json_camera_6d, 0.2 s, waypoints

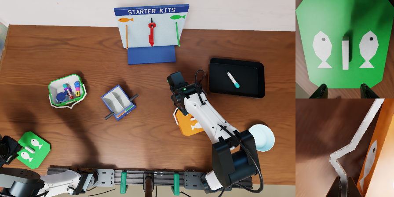R 165 26 834, 19 15 97, 54 81 -22, 4. L -535 217 749, 1 25 97, 53 -82 21, 30. Camera 874, 0 -25 -97
{"right": {"position": [0.165, 0.026, 0.834], "rotation": [0.819, -0.570, -0.071, 0.543, 0.809, -0.225], "gripper": 0.004}, "left": {"position": [-0.535, 0.217, 0.749], "rotation": [-0.849, -0.510, 0.139, 0.528, -0.823, 0.210], "gripper": 0.030}}

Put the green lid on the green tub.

{"right": {"position": [0.164, 0.025, 0.830], "rotation": [0.823, -0.563, -0.077, 0.543, 0.819, -0.182], "gripper": 0.000}, "left": {"position": [-0.536, 0.218, 0.756], "rotation": [-0.850, -0.509, 0.139, 0.527, -0.822, 0.214], "gripper": 0.030}}
